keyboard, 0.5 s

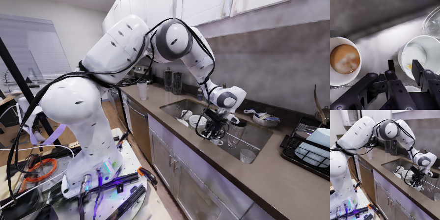R 281 480 537, -37 93 -4, -26 -6 96, 32. Camera 412, -1 45 89, 100 1 0

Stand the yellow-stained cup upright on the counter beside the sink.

> s1
